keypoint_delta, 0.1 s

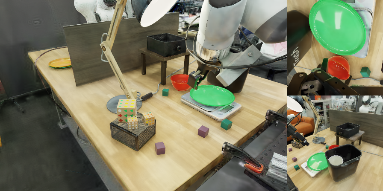R 207 290 616, 14 81 56, -77 45 -46, 87. Camera 433, -1 49 87, 100 2 0

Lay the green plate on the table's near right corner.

R501519480485506505484498500
